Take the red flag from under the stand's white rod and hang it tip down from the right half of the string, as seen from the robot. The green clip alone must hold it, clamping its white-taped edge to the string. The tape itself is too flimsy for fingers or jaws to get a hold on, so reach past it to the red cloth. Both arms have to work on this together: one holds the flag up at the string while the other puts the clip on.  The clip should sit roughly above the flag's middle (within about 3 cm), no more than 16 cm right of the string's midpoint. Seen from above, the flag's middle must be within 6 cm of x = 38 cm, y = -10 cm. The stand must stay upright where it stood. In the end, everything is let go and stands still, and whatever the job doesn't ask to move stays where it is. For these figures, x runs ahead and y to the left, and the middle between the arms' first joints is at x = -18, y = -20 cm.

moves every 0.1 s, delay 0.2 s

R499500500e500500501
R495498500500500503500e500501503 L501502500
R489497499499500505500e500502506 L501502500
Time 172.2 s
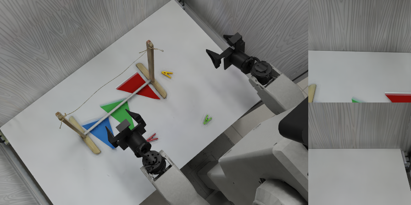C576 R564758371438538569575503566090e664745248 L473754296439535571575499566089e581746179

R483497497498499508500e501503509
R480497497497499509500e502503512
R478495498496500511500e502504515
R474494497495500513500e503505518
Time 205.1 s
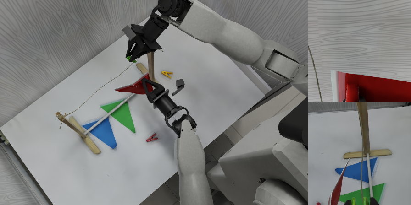C576 R486722339439559447439508579015e611737336 L497747330436503577501600497009e554751182

L499494501
L499497501
hold
hold
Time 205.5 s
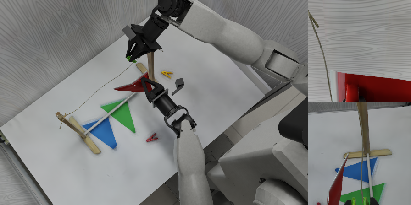C576 R486722339439559447439508579015e611737336 L496745330436501577500600499009e553751183

hold
hold
hold
hold
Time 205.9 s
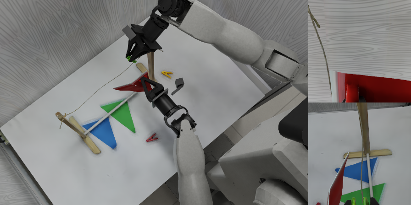C576 R486722339439559447439508579015e611737336 L496744331436501577500600499009e553751183

hold
hold
hold
hold
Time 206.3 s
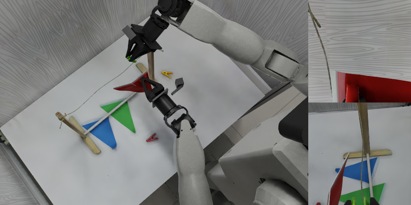C576 R486722339439559447439508579015e611737336 L496744331436501577500600499009e553751183

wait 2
R497500497 L500492501
R493500494 L499485502
R491500492499500499500 L497481504
R490500492 L495483505
R490500492 L493491508
R490500493500501500500 L491496510
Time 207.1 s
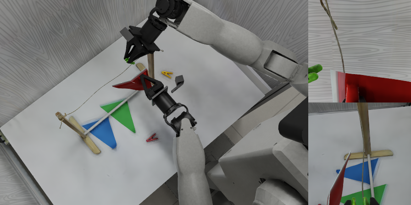C576 R483722337440559446439509579015e609736335 L495738332436501577501600499009e552751185

R491500493 L491499510
R493500493499501499500 L492502509
R494501495 L494503508
R496501498 L496503505
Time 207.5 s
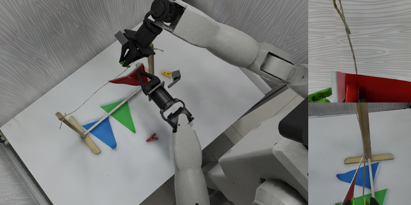C576 R480722334440559447440510579015e606736333 L492736335436500577499600500009e550752188

R498501500 L496503504
L495503505
L495503506
Re497502495 L495502506
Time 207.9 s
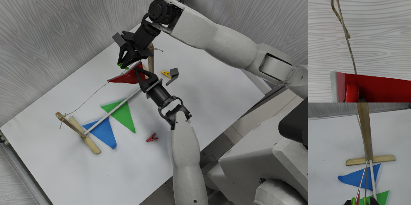C576 R479722333440559447440511579015e605737333 L491736337436500577499600500009e549753191

Re497502495 L497502504
R500499498 L498503502
L499504500
L500504500
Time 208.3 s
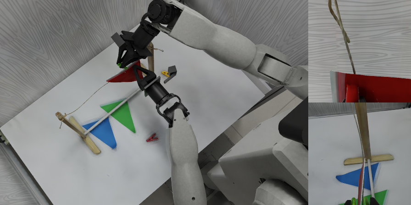C576 R479722333439560447440510580015e604737332 L489736339436499577499600500009e548753192

L500504500
L500502500
hold
hold
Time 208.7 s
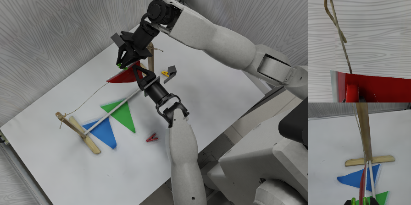C576 R478722333440559447440510579015e604737332 L489737339436500577499600500009e548753192

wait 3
R498503499
R496506498
R495508497
R495509497
R497509498
R498510499
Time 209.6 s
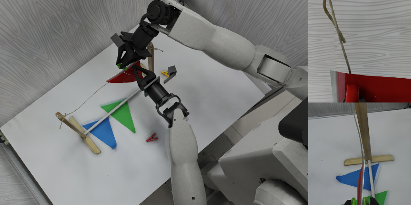C576 R478724333439559447440510580015e604737331 L489737339436500577500600500009e548753192

R499510499
R499510499
R499508498e498504491
R499507498e498504491
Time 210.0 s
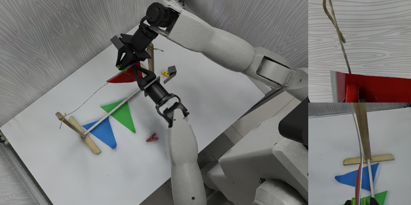C576 R477727333439559447440510580015e604738329 L489737339436500577500600500009e548753192

R499507496
R499507498
R500504500
hold
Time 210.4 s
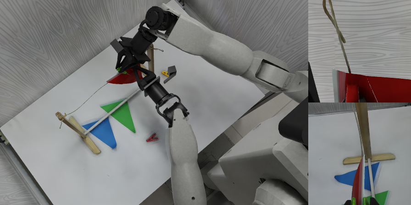C576 R477730332440560447440510579015e604739327 L489737339436500577500600500009e548753192

hold
hold
hold
hold
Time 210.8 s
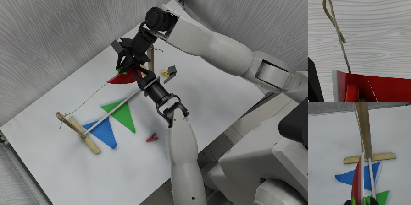C576 R477731332440560447440510579015e604739327 L489737339436500577500600500009e548753192

hold
hold
hold
hold
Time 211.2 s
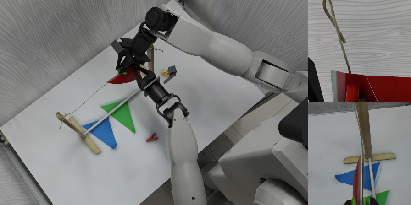C576 R477730332440560447440510579015e604739327 L489737339436500577500600500009e548753192

hold
hold
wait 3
R500500500500500500528
R499500500500500500528
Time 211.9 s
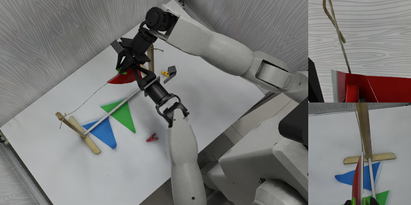C576 R477730332440560447440510579015e604739327 L489737339436500577500600500009e548753192

R500500500500500500517
hold
hold
hold
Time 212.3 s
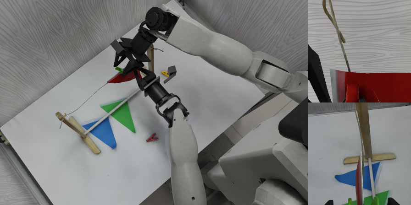C576 R477730332440560447440510579042e604739327 L489737339436500577500600499009e548753192

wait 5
R505490504 L500500500500500501532
R509480508 L500500500500500500532
R517475507 L504501494500500500526
R522476509501500501500 L508501489500500500507
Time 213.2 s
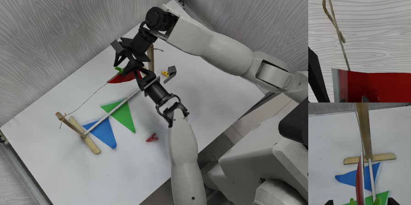C576 R478728331440559446440511579042e605739328 L489737339436500577500600499033e548753191

R529482502502499502500 L512500478
R534489497503498502500 L515501469
R526495495 L511501474
R527500494502499500500 L510503474
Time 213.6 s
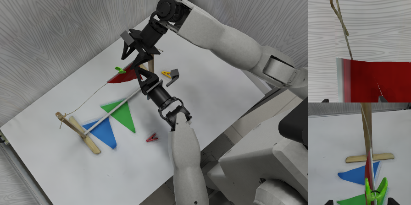C576 R488718334438558447438506579042e611739331 L493736333436500577500600500038e550752186

R527498495502500501500 L510501474
R528494492502499502500 L510497474
R517498496e519500506 L507502483
R514500498e517498508 L505502486
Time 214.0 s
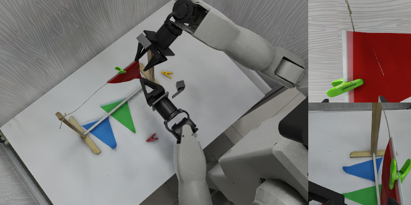C576 R498717331438559448437502578042e619740332 L497736323436500577500600500038e553749177

R514500500502500499500 L503499486
R515498497 L503497486
R512497497 L504500488
R510500497500499500500 L504501490
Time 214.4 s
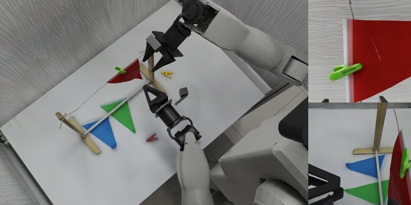C576 R502716331438559448437501577042e625740334 L499737319436500577500600500038e555747171

R509500498 L503499491
R509499498 L502499492
R509498498500500501500 L502499492
R508499498 L502499492
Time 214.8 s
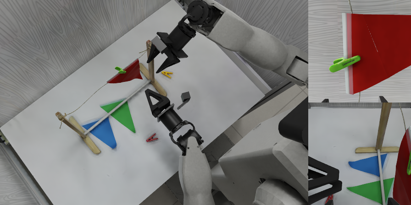C576 R506716330438559448436501577042e628741334 L501737316436500577500600500038e556745168

R505500498e509498505 L501499494e507498496
R503501499e506497506 L500500497e506499498
R502501502
hold
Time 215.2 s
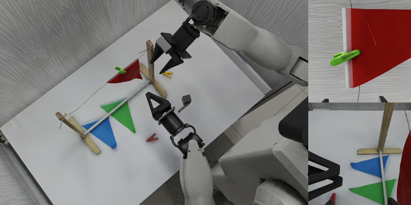C576 R508715329438558448436501577042e630741334 L501738313436501577500600499038e557744165

L500498500
hold
L501498501
hold
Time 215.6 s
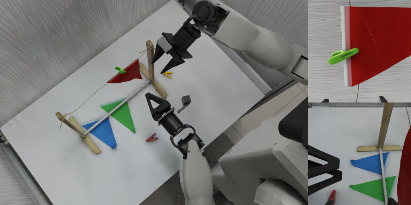C576 R509716330438559448436501577042e632740335 L501738313436501577500600499038e557744165

hold
hold
hold
hold
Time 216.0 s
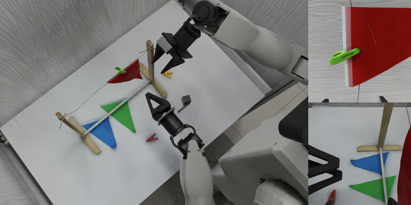C576 R509716330438559448436501577042e632740335 L501737313436500577500600499038e557744165

hold
hold
hold
hold
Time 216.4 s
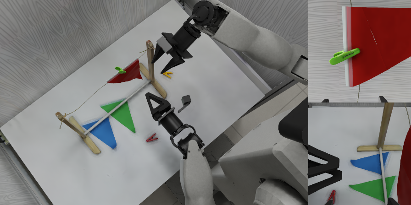C576 R509716330438559448436501577042e632740335 L501737313436500577500600499038e557744165

hold
hold
hold
hold
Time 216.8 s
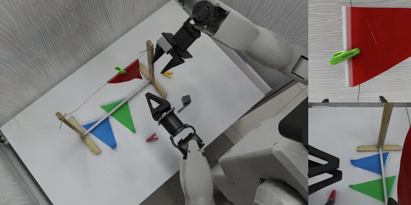C576 R509716330438559448436501577042e632740335 L501737313436500577500600499038e557744165

done
